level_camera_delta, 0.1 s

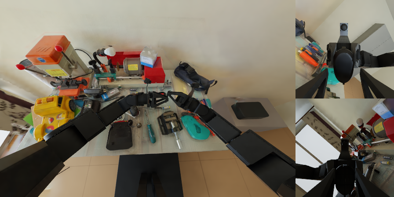R 115 396 250, -90 -23 37, 8 75 66, 33. L 93 411 233, 100 -9 -2, -8 -76 -65, 56. Base. Camera 594, 1 87 49, 100 -1 0

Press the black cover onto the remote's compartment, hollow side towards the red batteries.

R500500500500500500495 L500500500500500500501 B500500500
